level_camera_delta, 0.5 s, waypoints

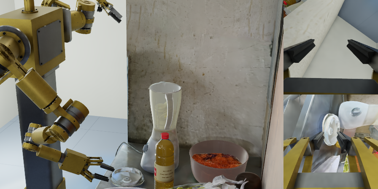R -147 1003 1671, 82 50 28, 48 -87 16, 40. L -110 452 2339, 73 65 -19, -9 38 92, 91. Camera 1060, 0 35 94, 100 0 0

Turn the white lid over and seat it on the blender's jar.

R499505500500499500501 L501499501500500500500
